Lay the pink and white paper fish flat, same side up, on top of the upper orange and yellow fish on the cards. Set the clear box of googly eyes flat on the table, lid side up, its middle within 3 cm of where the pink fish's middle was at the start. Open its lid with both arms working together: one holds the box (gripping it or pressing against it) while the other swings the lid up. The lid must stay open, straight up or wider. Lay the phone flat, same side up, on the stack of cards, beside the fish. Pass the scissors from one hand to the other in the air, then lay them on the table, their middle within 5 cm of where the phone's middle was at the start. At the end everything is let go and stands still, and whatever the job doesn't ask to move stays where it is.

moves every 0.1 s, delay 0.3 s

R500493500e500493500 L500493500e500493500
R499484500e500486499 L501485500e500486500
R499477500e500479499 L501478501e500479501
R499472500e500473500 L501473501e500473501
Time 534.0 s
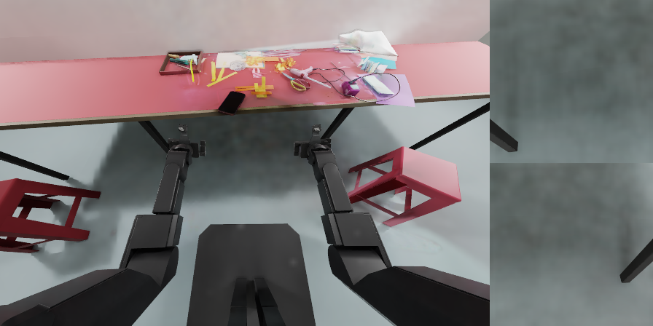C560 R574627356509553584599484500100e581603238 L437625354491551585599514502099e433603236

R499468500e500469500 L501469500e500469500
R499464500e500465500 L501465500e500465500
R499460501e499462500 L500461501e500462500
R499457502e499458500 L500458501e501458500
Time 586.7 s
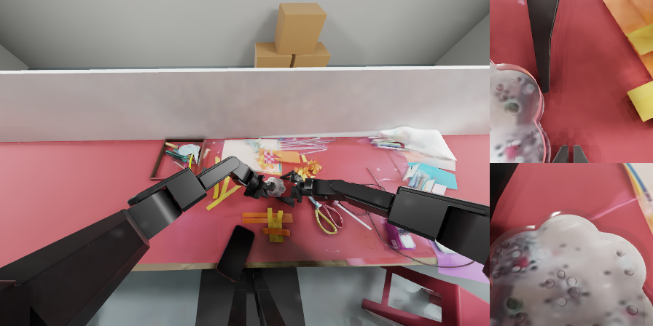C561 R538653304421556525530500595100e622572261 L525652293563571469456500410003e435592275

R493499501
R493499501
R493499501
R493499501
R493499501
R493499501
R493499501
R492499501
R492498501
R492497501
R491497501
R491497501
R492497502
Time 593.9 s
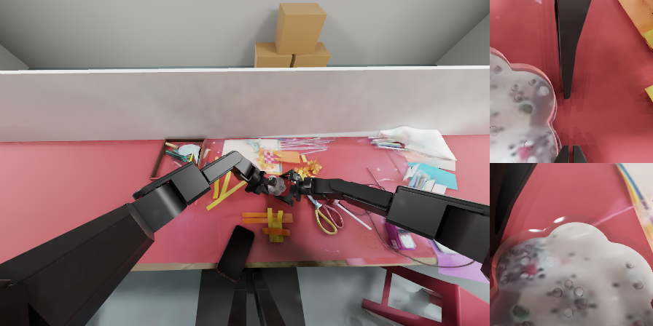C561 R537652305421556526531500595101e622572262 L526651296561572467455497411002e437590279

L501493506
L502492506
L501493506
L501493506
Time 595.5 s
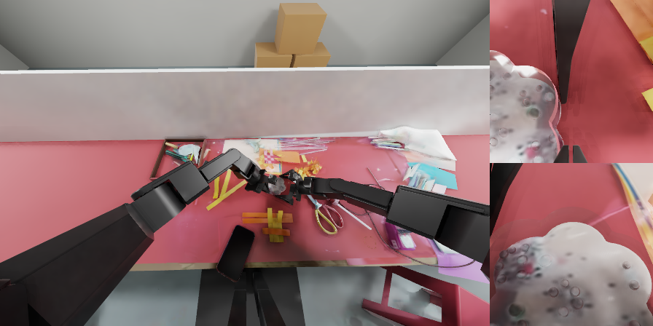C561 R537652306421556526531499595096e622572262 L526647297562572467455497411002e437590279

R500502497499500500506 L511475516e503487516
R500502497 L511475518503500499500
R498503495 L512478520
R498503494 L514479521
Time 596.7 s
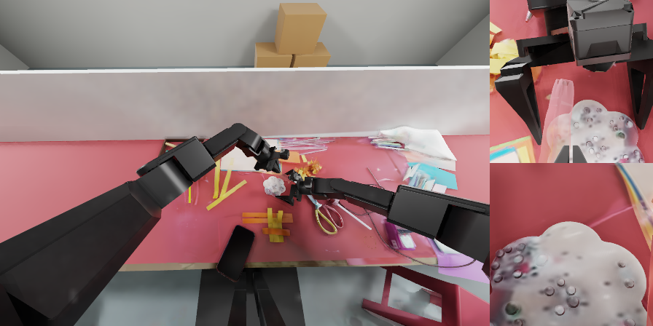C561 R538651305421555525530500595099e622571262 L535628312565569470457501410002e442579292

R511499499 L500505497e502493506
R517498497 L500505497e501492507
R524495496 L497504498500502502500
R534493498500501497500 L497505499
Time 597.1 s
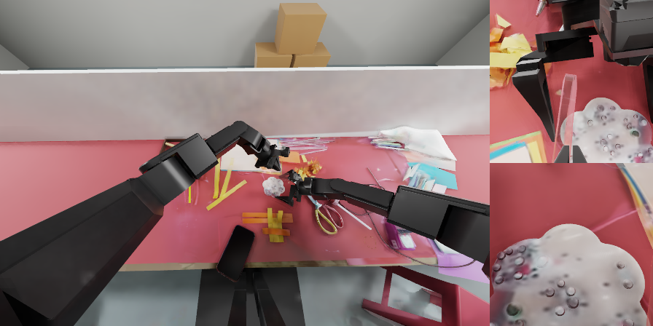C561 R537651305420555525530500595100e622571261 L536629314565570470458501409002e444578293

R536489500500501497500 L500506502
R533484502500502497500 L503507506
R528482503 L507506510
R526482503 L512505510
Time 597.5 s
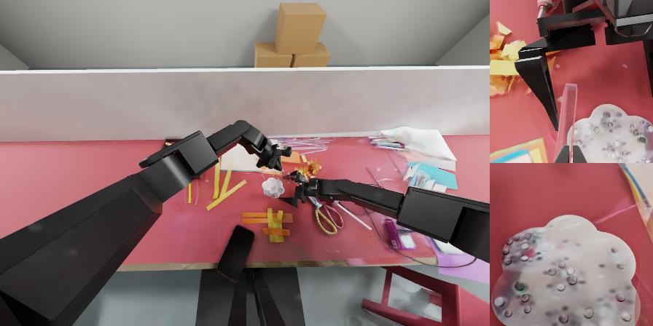C561 R542649302419554524529501596100e625568260 L537628315565569470457501410002e445576295

R525483503 L512508510
R525482503 L509510511499501503500
R522485504 L506511511499500503500
R518487505 L505511511499500503500
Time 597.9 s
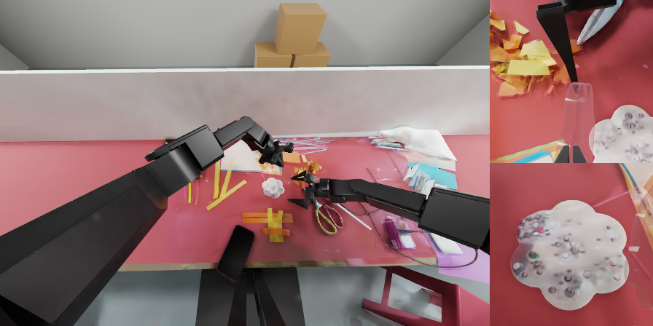C561 R549644300420555523528502596100e631562257 L541628320566569470457502410002e450572298

R513492507 L501509507499500503500e516484509
R511494508 L499507505499500503500e511486507
R511496508 L490500501500501503500
R511496509 L487496498499500503500
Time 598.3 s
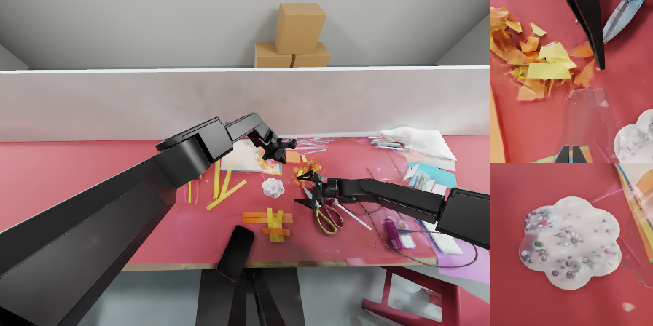C561 R553640298420555523528502596100e634558255 L544630324566569470457502410002e457567302

R511496509 L487493496
R511496509 L487494497
R510497507 L492498496
R506499505 L494498495
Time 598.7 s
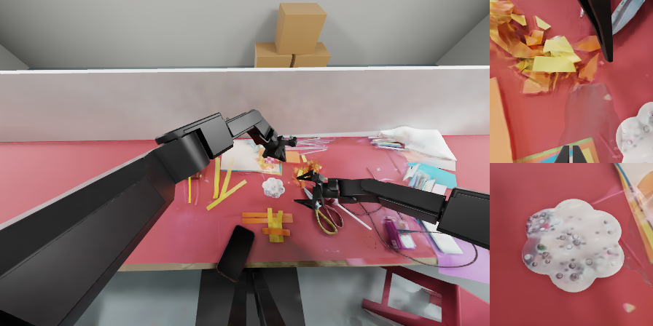C561 R553639298420555523529502596100e634557255 L542628326564571470457501410002e457564304

R503500502 L493499494
R501499502 L491497495
L491498496e490495502
L491498495e491495502
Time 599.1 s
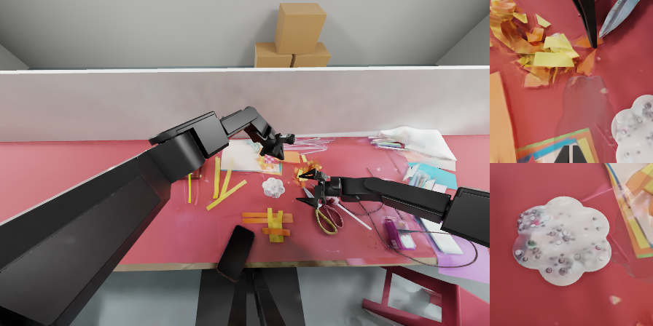C561 R555639300421556524530501596100e635556255 L541626326564571470457501410002e454565304

L490504495501503503500
L494501497
L496502498
L496504497
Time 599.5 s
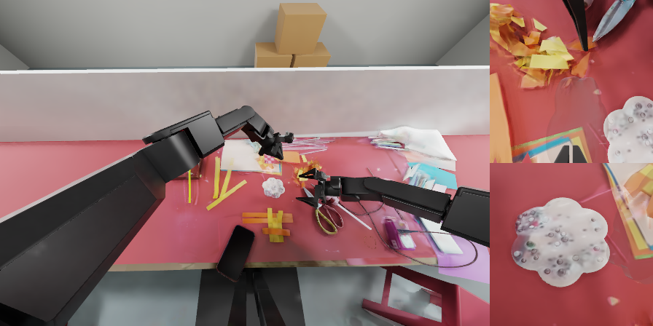C561 R555638300421556524530501596100e635556255 L539624326565570470458500409002e451564304

L495504497
L495504497
L497503498
L497502499
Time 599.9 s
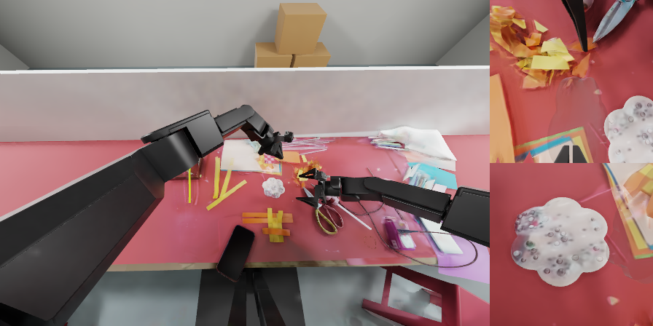C561 R555638300421556524530501595100e635556255 L539623326565570470457501410002e451564304

L498501499
hold
hold
hold
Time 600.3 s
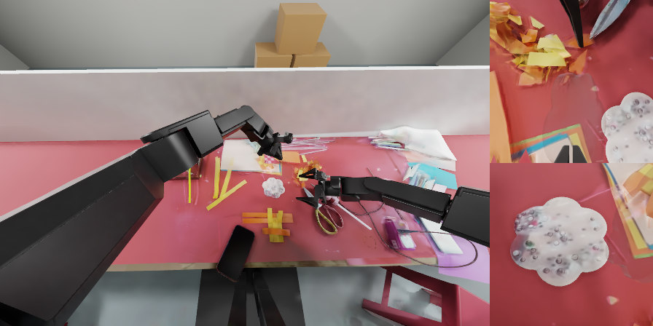C561 R555638300421556524530500595100e635556255 L538624325564570469457500410002e450564304

hold
R504491499 L496498491
R508484499 L492496484
R514476497501501500500 L488493473499499499540
R513472493500502500500 L486494465498498499540
R511474490499502500500 L488492464499500498540
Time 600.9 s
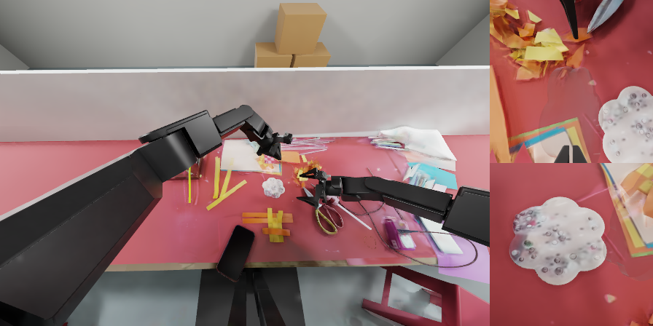C561 R557637300421556525531501595100e636554254 L536623324562572470456500410002e448564303

R513483483498507498500 L488491465499495500540
R515492476496512496500 L488491465498490502540
R507498472495506498500 L490495470498495500539
R506502468494508498500 L491498472498492501523
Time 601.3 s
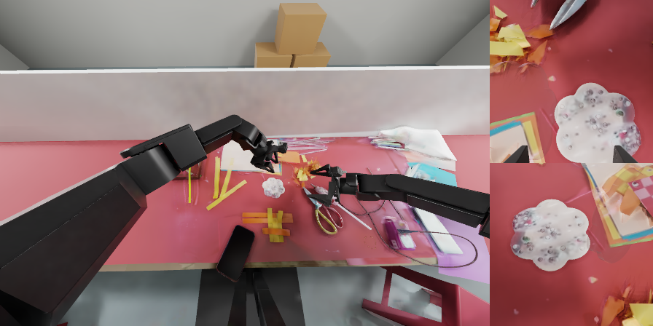C561 R564628301424557530537499593100e640545250 L530622314562573472460498408053e436570297

R510505470494514496500 L491499478498485505510
R515507456491515494500 L489497466496484503500
R516507457491516495500 L486501464496484505500
R511505459492516496500 L488497466497484505500
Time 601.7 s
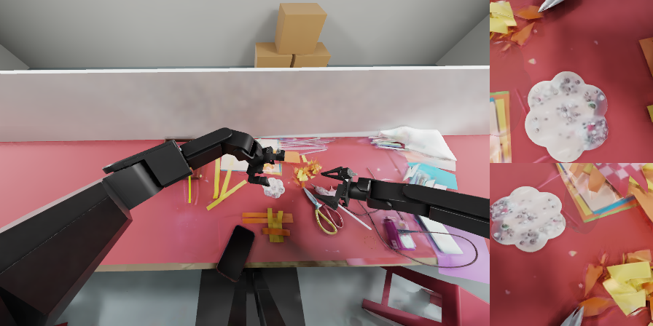C561 R571627297434562542553499585100e643539244 L525622306561577481476495403098e426576289

R511506458492516496500 L490494468497483504500
R511506459492515496500 L489496468497483504500
R511507461492515496500 L488498467497483504500
R505512468493511498500 L488498468497483504500
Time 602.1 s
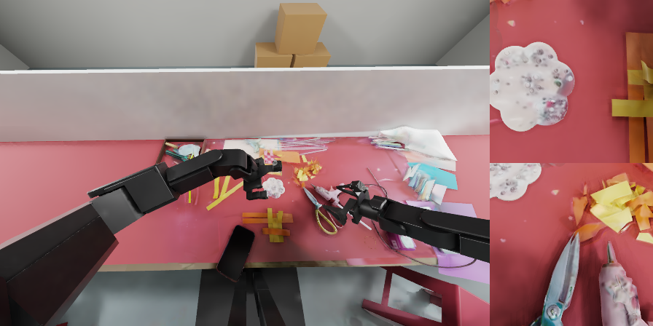C561 R582629286454571553574498567100e645534239 L519624295556583493502489401098e418583276

R499516472494506500500 L488497469496483505500
R496517481497503501500 L488497469496482505500
R492517486498500502500 L489497470497482504500
R490513489498499502500 L489498467496483504500
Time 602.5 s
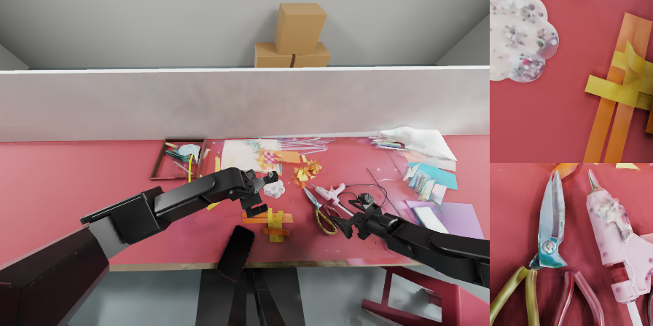C561 R589633275471578555586497551100e646534237 L512625283546589505533488406098e414591260

R492508490497499502500 L490499468495483505500
R492505490497499502500 L491499468495483504500e507510474
R492504492 L493498468496482504500e509510474
R493504492 L493499466496484505500
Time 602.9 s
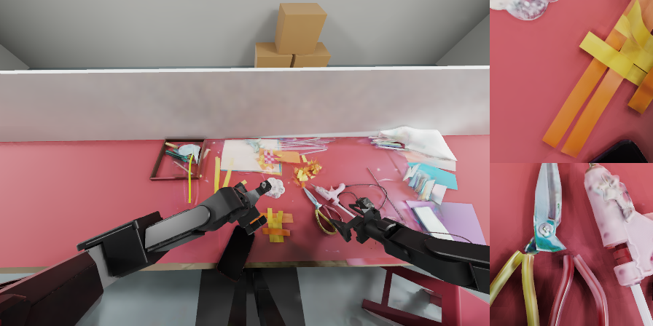C561 R589636274471578555587497550100e645536237 L505626275535593513556491417098e414596248

R493508492 L495505464494483504500
R493504493 L500500476495490501500
R495509495 L497507477495490503500
R498500497 L497500489498492502500
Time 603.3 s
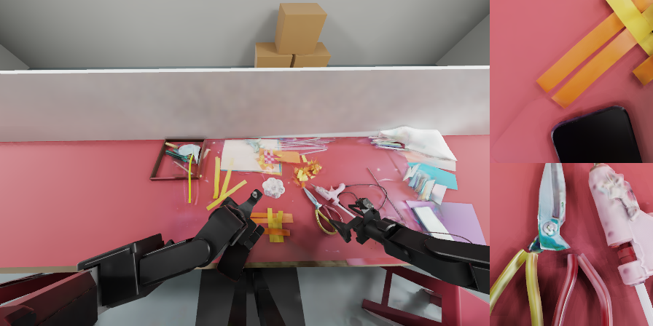C561 R589637273470578554586498550100e645536237 L499626265521596519577496436098e416599238

R498497497 L502499486496497501500
R497492497 L503494495e505494489
R496493497 L496495491498491503500e541497398
R496495497 L491501481497486505500
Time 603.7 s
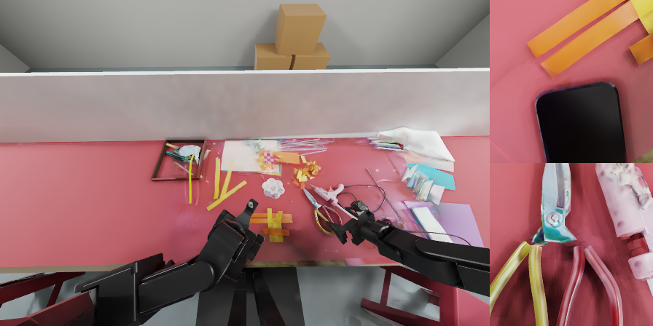C561 R588641272470579554587499550100e645540237 L498629258517597517583495445098e419602226

R496497497 L491511458489478503500e541490394
R497499497 L492510474495490504500e521488445
R497499497 L495509492499494501500
R497499497 L500511492499497500500
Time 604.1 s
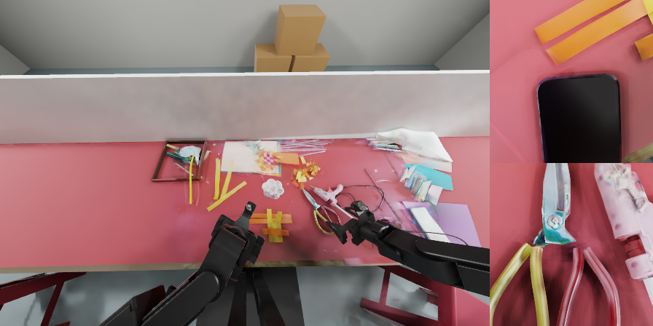C561 R587644267470579554587499550100e643543232 L495633248511598518589498454098e427606199

R497499497 L499515486497498501500e507492478
R497499497 L499514484497498501500e509491475
R497499498 L500511486497497501500
R497499499 L501507492
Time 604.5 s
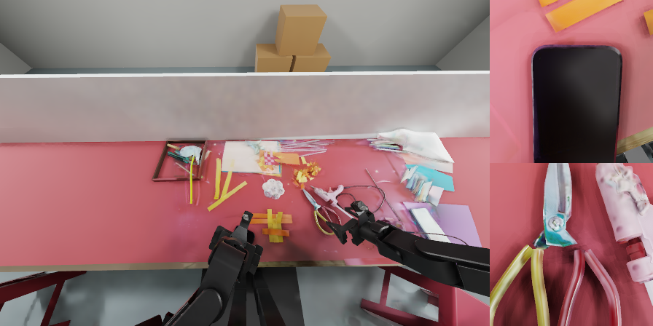C561 R587644267470579554587499550100e643543232 L494636244509598519591500459098e430603186

R498499500 L501507494
L501508492e510494484
L500509490497499501500e511492481
L500509489496497501500
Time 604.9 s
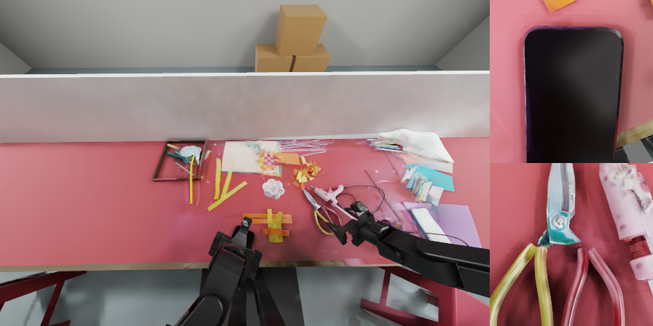C561 R587644267470579553586499550100e643543232 L493639241508598518592500460098e432600180

L501507494
L500505496
L501503496
L501503496
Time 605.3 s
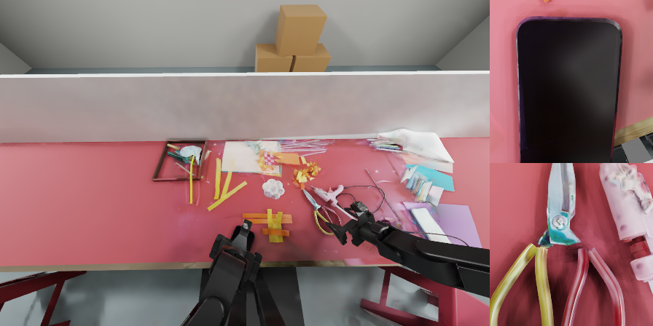C561 R587644267470579553586499550100e643543232 L493641239507598517592500460098e433599177

L501503496
L501503496
L501501497
hold
hold
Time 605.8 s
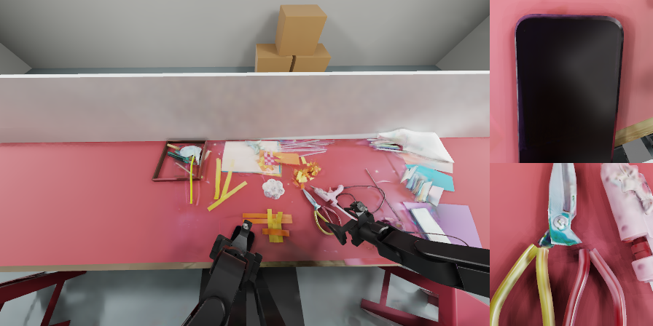C561 R587644267470579553586499550100e643543232 L493642239507598516592500461098e434599176

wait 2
L499504499499501500500
L498509498497501501500
L496517497494501503500
L495520499494502503500
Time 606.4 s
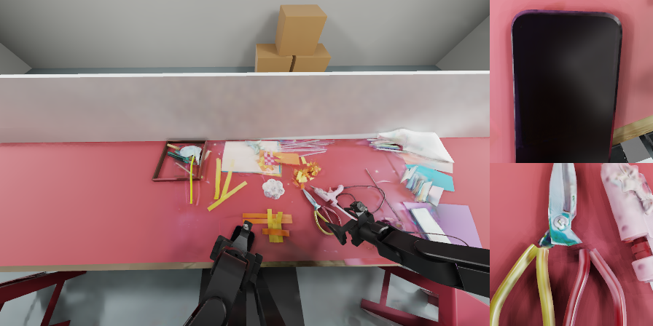C561 R587644267470579553586499550100e643543232 L493642238507599516592500461098e434599176

L496519502495502503500e506502502
L497510506e508501499
L499507504
L499508502499501500500
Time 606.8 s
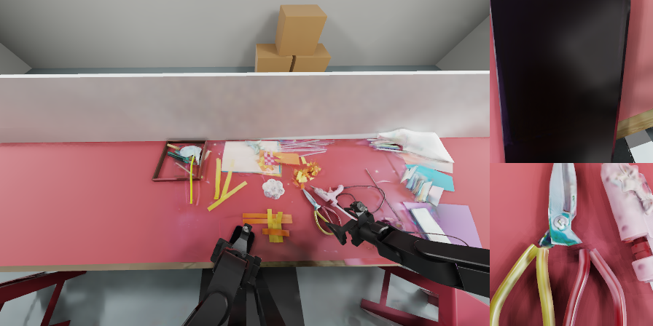C561 R587644267470579553586499550100e643543232 L492649235504600507591499459098e435599176

L498509501
L497509502499501501500e504500500
L497507504499501501500e506500499
L499505503
